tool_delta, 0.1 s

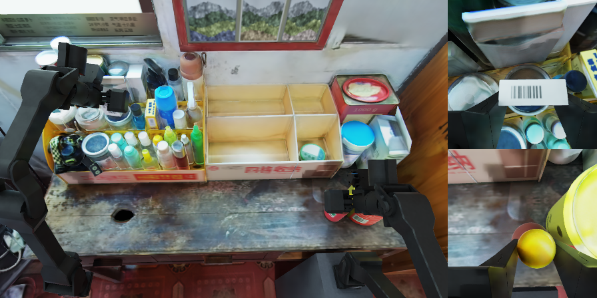R 370 719 285, 0 91 42, 100 0 0, 31. L -344 586 543, 8 82 57, 99 1 -15, 44. Camera 860, 1 84 54, 100 -1 0

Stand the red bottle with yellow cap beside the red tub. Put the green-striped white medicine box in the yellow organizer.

R498502506500500500494 L503500513500500500494
